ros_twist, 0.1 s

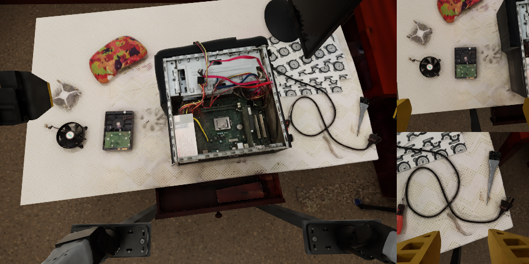R 303 -439 251, 41 -7 -91, -20 -98 -1, 36. L 277 360 432, 45 2 -89, 2 -100 -1, 93. Camera 150 78 706, 24 -1 -97, -1 -100 0

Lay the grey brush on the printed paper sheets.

right_twist: {linear: {x: 0.029, y: -0.044, z: -0.077}, angular: {x: -0.01, y: -0.03, z: -0.10}}
right_gripper: {position: 0.036}
left_twist: {linear: {x: 0.000, y: 0.000, z: 0.000}, angular: {x: 0.00, y: 0.00, z: 0.00}}
left_gripper: {position: 0.093}
